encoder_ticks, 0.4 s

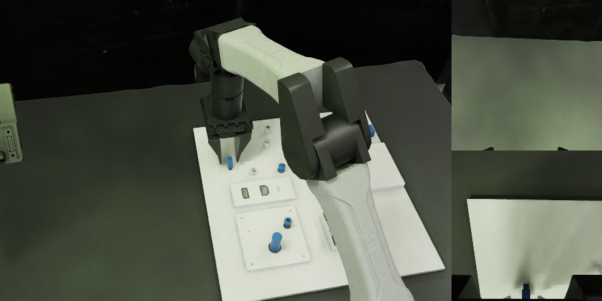R joints 17 139 122 -72 0 18, 408 -108 34, 0 1 -100, -2 -100 -1, 30. L joints 1 74 70 -42 0 0, 332 253 215, 70 1 -72, 1 -100 0, 73. Camera -107 12 714, 61 -14 -78, -20 -98 2
2243,3631,3432,1227,2042,2254,30,2057,2885,2846,1566,2047,2047,73

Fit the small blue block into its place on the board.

2243,3631,3439,1219,2045,2253,0,2057,2885,2846,1566,2047,2047,73
